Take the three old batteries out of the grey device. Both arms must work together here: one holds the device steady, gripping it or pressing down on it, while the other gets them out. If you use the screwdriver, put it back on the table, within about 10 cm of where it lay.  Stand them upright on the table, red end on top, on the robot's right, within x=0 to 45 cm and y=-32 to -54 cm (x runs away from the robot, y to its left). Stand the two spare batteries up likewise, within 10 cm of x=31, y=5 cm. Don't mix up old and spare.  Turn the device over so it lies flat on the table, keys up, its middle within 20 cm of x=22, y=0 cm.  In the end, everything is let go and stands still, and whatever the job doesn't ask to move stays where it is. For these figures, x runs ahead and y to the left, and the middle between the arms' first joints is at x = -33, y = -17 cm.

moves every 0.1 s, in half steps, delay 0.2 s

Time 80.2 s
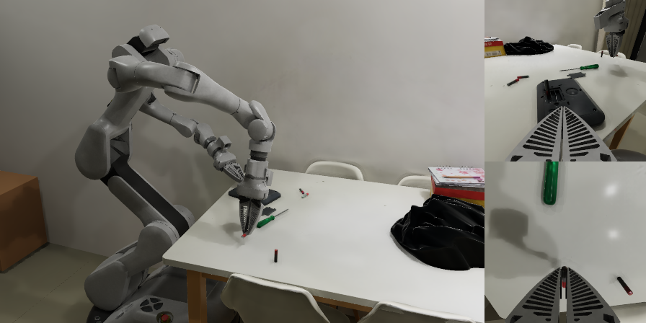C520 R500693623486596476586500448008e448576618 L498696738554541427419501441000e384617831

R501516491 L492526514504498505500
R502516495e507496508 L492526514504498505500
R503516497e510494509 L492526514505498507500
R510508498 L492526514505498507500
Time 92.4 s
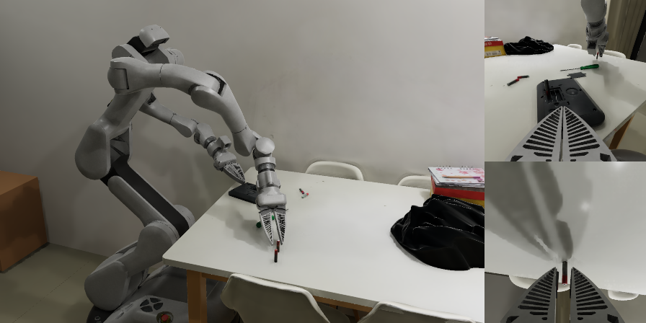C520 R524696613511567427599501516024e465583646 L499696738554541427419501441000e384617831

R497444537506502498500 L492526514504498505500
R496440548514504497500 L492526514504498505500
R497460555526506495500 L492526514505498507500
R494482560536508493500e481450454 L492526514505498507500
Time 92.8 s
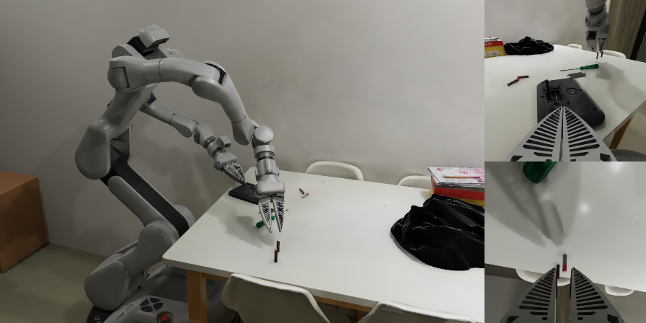C520 R524688619511568428599500516024e466577646 L498696738554541427419501441000e384617831

R492496560540508492500e474466446 L492526514505498507500
R498496563540508492500 L492526514505498507500
R492500560540510494500 L492526514505498507500
R491502561540510494500 L492526514504498505500
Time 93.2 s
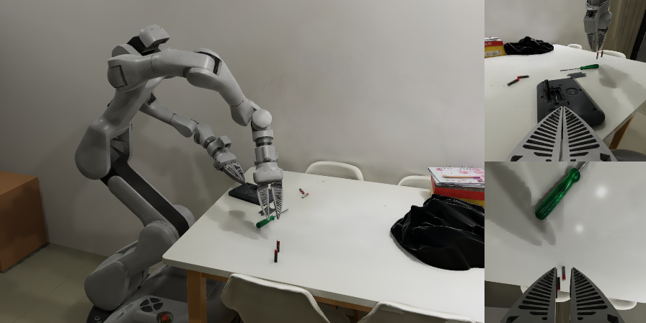C520 R522684634512584447599492509024e462567637 L499696738554541427419501441000e384617831

R491502563540508494500 L492526514504498505500
R489506564540508494500 L492526514505498507500
R488508566541508496500 L492526514505498507500
R488508566541508496500 L492526514505498507500
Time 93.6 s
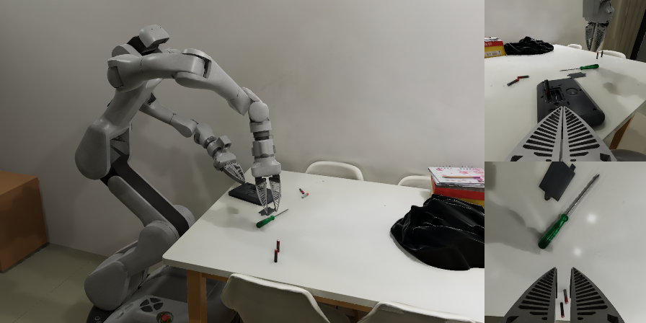C520 R522684648514595472599486500024e454568626 L498696738554541427419501441000e384617831

R488506566541510496500 L492526514505498507500
R486506567541510496500 L492526514505498507500
R488508566540508494500 L492526514504498505500
R488508566540508494500 L492526514504498505500
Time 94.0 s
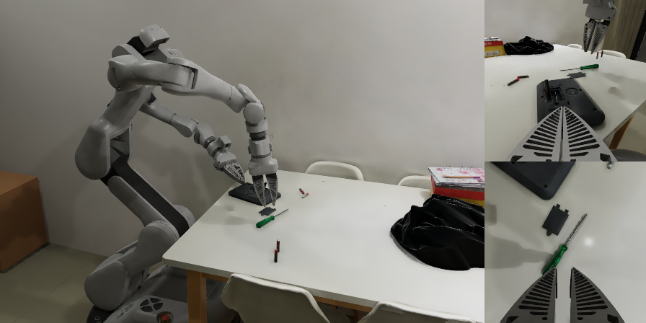C520 R520684661517599499598483490024e445573616 L499696738554541427419501441000e384617831

R486508567541508496500e441558466 L492526514504498505500
R487506569541508496500e440562471 L492526514505498507500
R482512566541510496500 L492526514505498507500
R483512568541510496500 L492526514505498507500
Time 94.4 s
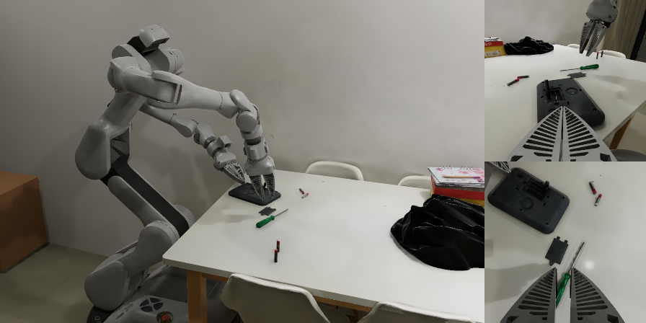C520 R519684675523594525596482480024e435582609 L498696738554541427419501441000e384617831

R487508569541508496500 L492526514505498507500
R488506571541508496500 L492526514505498507500
R491506567543510495500 L492526514504498505500
R490506565543510495500 L492526514504498505500
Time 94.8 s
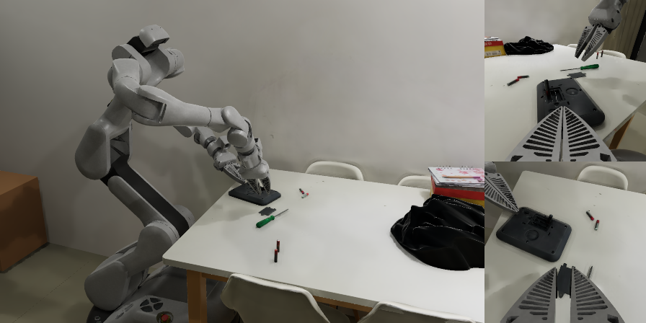C520 R517684690528583549594485470024e424592606 L499696738554541427419501441000e384617831

R490506565540510494500 L492526514505498507500
R490506565540510494500 L492526514505498507500
R491506567541508496500e466566517 L492526514505498507500
R491506567541508496500e470570524 L492526514505498507500
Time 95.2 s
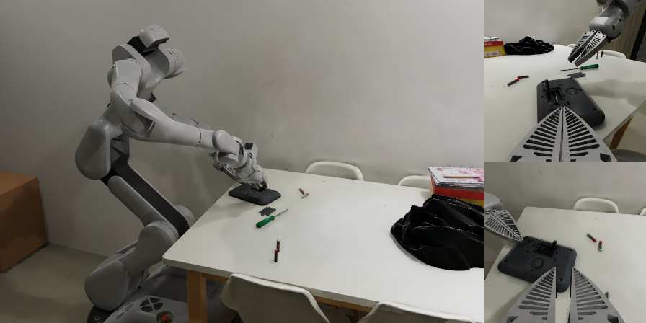C520 R516684703535564568592491461025e416601606 L499696738554541427419501441000e384617831

R488524571533506498500 L492526514504498505500
R498530565525506499500 L492526514504498505500
R506518545515504499500 L492526514505498507500
R508520533506502500500 L492526514505498507500
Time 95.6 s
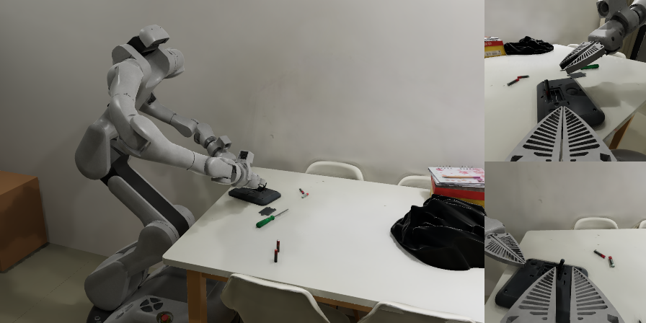C520 R515686716541544580589498455025e412612610 L499696738554541427419501441000e384617831

R514520527 L492526514505498507500
R513520525 L492526514504498505500
R508512516 L492526514504498505500
R509508514 L492526514505498507500
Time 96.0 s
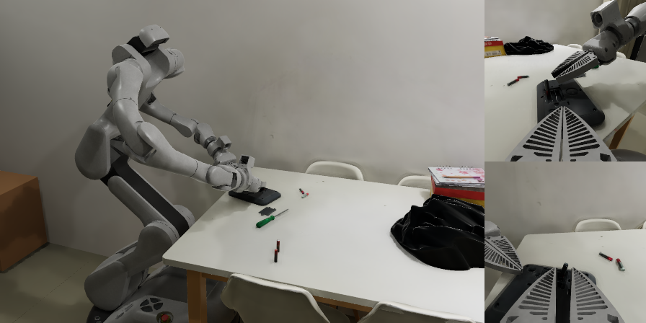C520 R517690723542541581589500454025e414618614 L499696738554541427419501441000e384617831

R509508514 L492526512505498507500
R509506512 L492526512505498507500
R507504508 L492526514505498507500
R507504506 L492526514504498505500
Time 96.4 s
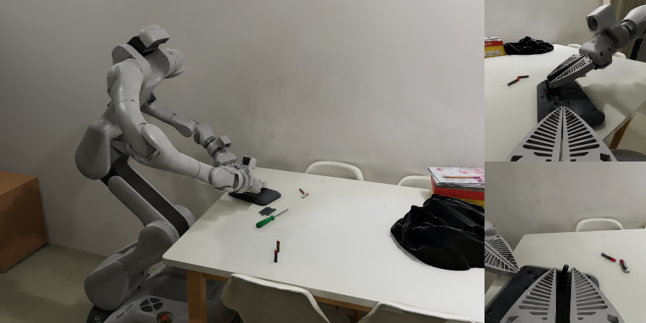C520 R518692725542541581589500454025e416620616 L499696738554541427419501441000e384617831

R507506506 L492526514504498505500
R507506508 L492526514505498507500
R507506508 L492526514505498507500
R507504508 L492526514505498507500
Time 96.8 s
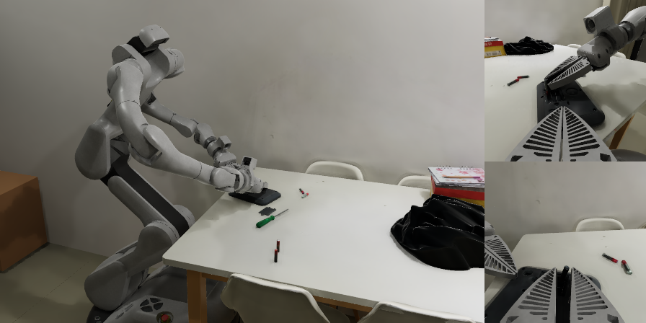C520 R519693727542541581589500454025e417621617 L499696738554541427419501441000e384617831

R505504502 L492526514504498505500
R504502500e496508506 L492526514504498505500
R502502499 L492526514505498507500
R494506500 L492526514505498507500
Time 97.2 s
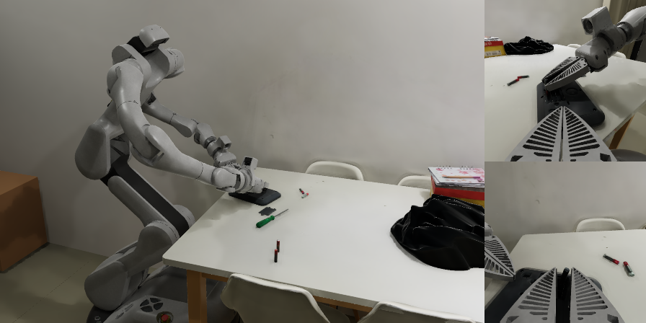C520 R520693728542540581589499454025e418621618 L499696738554541427419501441000e384617831

R494504500 L492526514505498507500
L492526514505498507500
L492526514505498507500
L492526514504498505500
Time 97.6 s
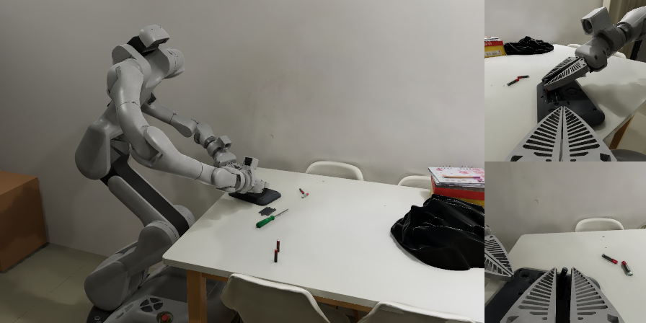C520 R520693728542541581589499454025e418622618 L499696738554541427419501441000e384617831

L492526514504498505500
L492526514504498505500
L492526512505498507500
L492526512505498507500
R501500502500500500475 L492526514505498507500
R501500502500500500475 L492526514505498507500
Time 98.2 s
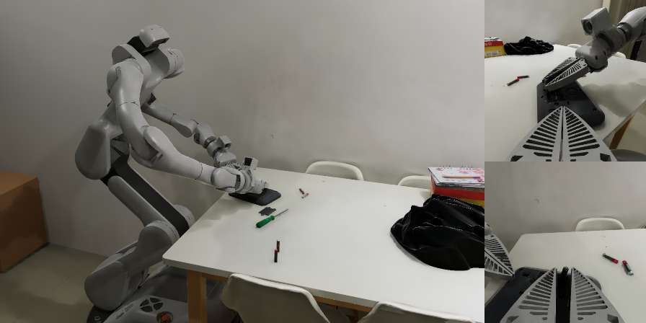C520 R520693728542541581589500454025e417622618 L499696738554541427419501441000e384617831

R504500499500500500490 L492526514505498507500
R507500495500502500492 L492526514504498505500
R507500495500502500492 L492526514504498505500
R507500495500502500492 L492526514504498505500
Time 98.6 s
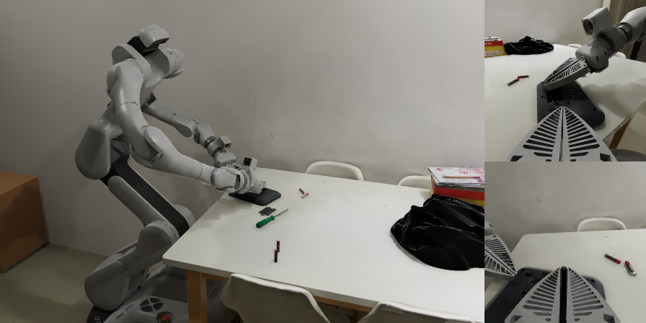C520 R519693729541541581589500455008e417622618 L499696738554541427419501441000e384617831

R507498495 L492526514505498507500
R507498495 L492526514505498507500
R507482495498502501492 L492526514505498507500
R505466496 L492526514505498507500
R505450483489500504492 L492526514505498507500
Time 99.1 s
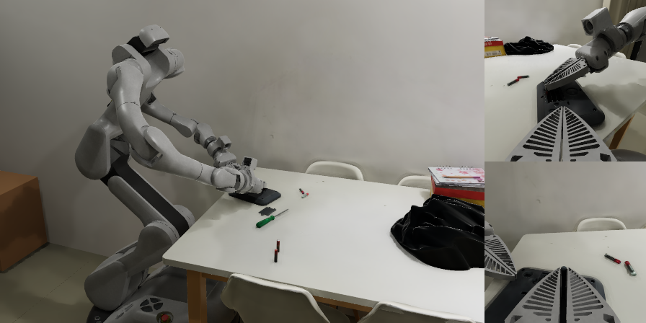C520 R519693729541541581589500455008e418622618 L499696738554541427419501441000e384617831

R500444470478500510492 L492526514504498505500
R496462448473500512492 L492526514504498505500
R491486431473500512492 L492526514504498505500
R490500431476500511492e498468482 L492526514505498507500
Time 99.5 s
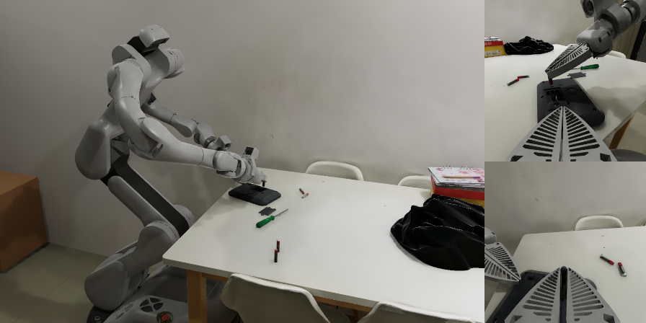C520 R519686725540551577589501454008e418614613 L499696738554541427419501441000e384617831

R486502433477500513492e500474487 L492526514505498507500
R481508430476500515492 L492526514505498507500
R483506436478500515492 L492526514505498507500
R489500436477500513492 L492526514505498507500
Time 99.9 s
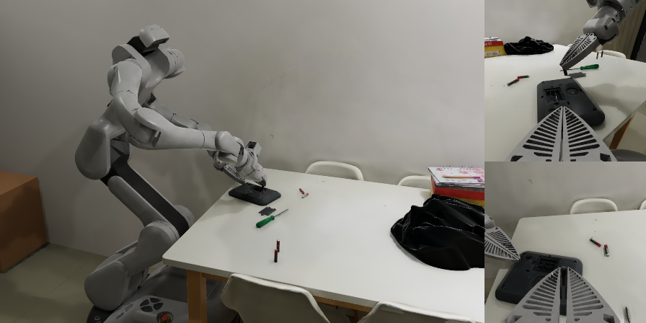C520 R517686710535566566588500453008e419607609 L499696738554541427419501441000e384617831

R485502431475500513492 L492526514505498507500
R485502437477498513492 L492526514504498505500
R483502438477498513492 L492526514504498505500
R485504431475500513492 L492526514504498505500
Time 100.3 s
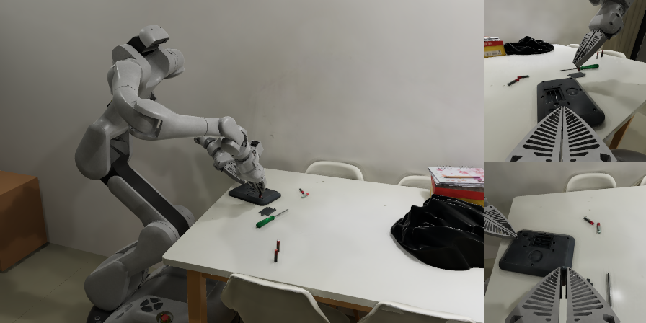C520 R514687697529579554588501452008e422600607 L499696738554541427419501441000e384617831

R488502434477500513492e521486505 L492526514505498507500
R490502433477500513492e524488506 L492526514505498507500
R483508430476500515492 L492526514505498507500
R485506435477500513492 L492526514505498507500
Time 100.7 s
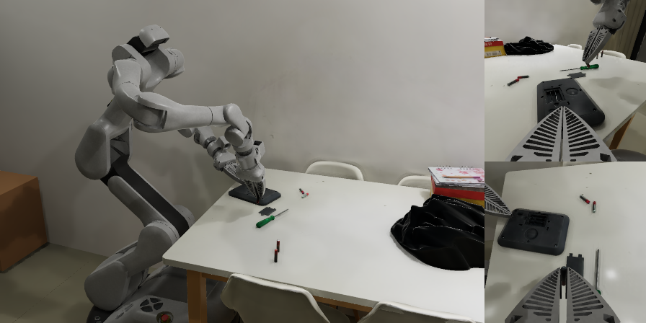C520 R512687684521589540588501452008e427595608 L499696738554541427419501441000e384617831

R490502433477500513492 L492526514505498507500
R486504428475502513492 L492526514505498507500
R491500435477502513492 L492526514504498505500
R489500436477500513492 L492526514504498505500
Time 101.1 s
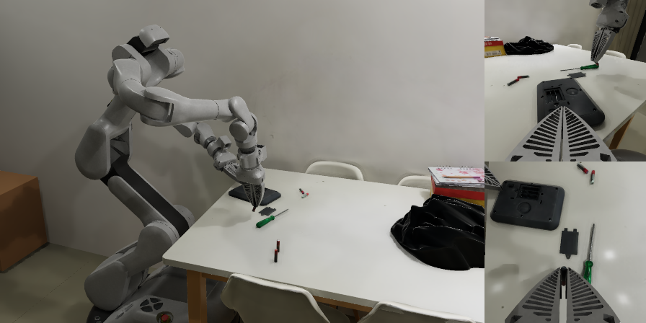C520 R509689670512596525587501451008e432592609 L499696738554541427419501441000e384617831

R489500429475500513492 L492526514505498507500
R491500435477500513492 L492526514505498507500
R493498434477500513492 L492526514505498507500
R491500429475500513492 L492526514504498505500
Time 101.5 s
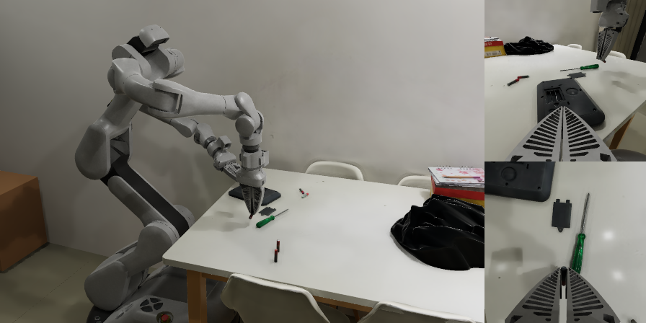C520 R506691656503600509587501450008e438587612 L499696738554541427419501441000e384617831

R493498434476500511492 L492526514504498505500
R492498437477500513492 L492526514505498507500
R489500429475502513492e538466529 L492526514505498507500
R494498436476502511492e536468529 L492526514505498507500
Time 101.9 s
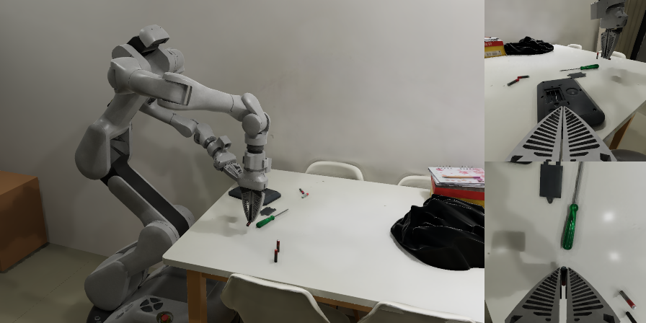C520 R504692642494600493587501450008e444582615 L499696738554541427419501441000e384617831

R500494436476500511492 L492526512505498507500
R492498439477500513492 L492526514505498507500
R494500444478500510492 L492526514504498505500
R498498467488500507492 L492526514504498505500
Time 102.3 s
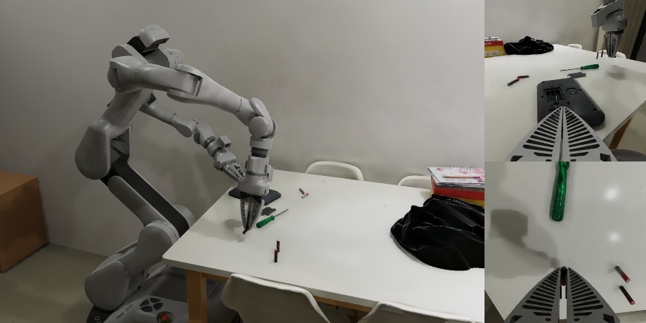C520 R501692630486597478586501449008e450578620 L499696738554541427419501441000e384617831

R497510480493500505492 L492526514504498505500
R498520484495500504492 L492526514505498507500
R493526486495500504492e513506517 L492526514505498507500
R493520492e512500515 L492526514505498507500
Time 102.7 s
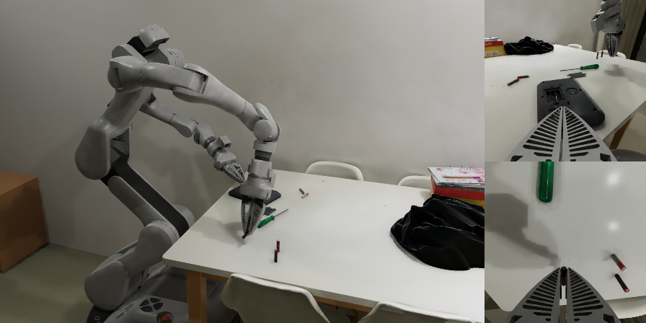C520 R501693622481593468586500448008e453578624 L499696738554541427419501441000e384617831

R503514497 L492526514505498507500
R504512499 L492526514505498507500
R496514500 L492526514504498505500
R496514500 L492526514504498505500
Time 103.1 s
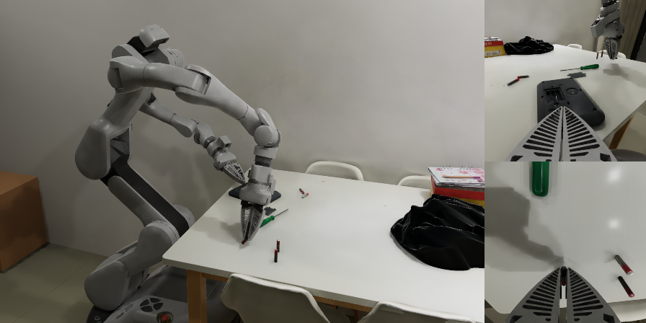C520 R500697620480592467586500448008e455579626 L499696738554541427419501441000e384617831

R498514501e508500510 L492526514504498505500
R498510501e509494512 L492526514505498507500
R504504500 L492526514505498507500
R504504499 L492526514505498507500
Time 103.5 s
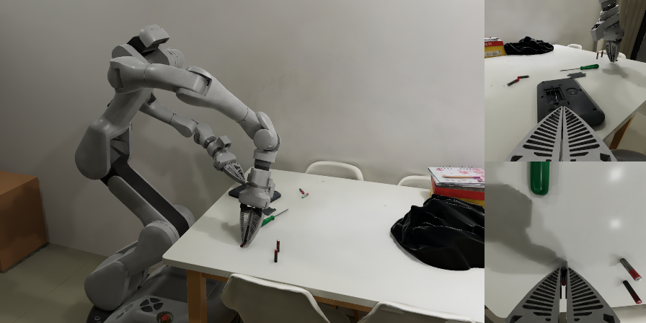C520 R499700620480592467585500448008e455580627 L499696738554541427419501441000e384617831

R497504499 L492526514505498507500
R496504500 L492526514505498507500
R496502500 L492526514504498505500
R494502500 L492526514504498505500
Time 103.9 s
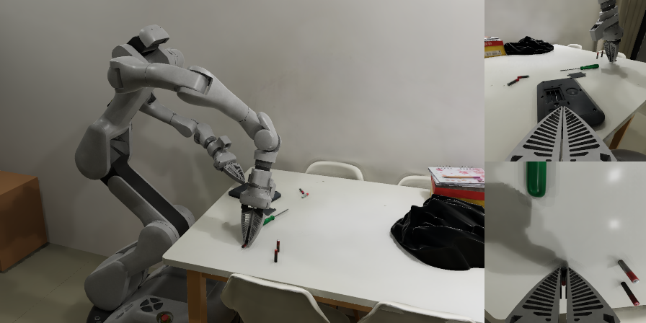C520 R501701620480592467586500448008e456580628 L499696738554541427419501441000e384617831

R496502500 L492526514505498507500
R496502500 L492526512505498507500
R496502501 L492526514505498507500
L492526514504498505500
L492526514504498505500
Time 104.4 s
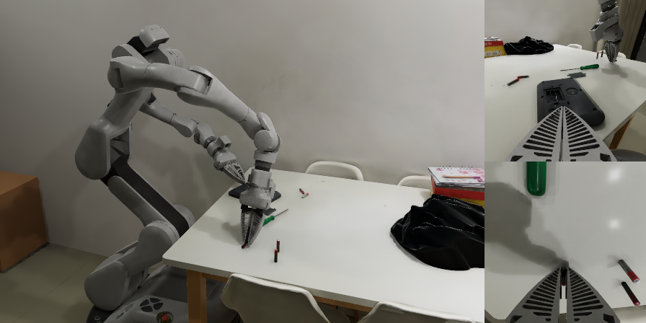C520 R500701620480592467586500449008e456580628 L499696738554541427419501441000e384617831

L492526514505498507500
L492526514505498507500
L492526514505498507500
R500500500498500501516 L492526514505498507500
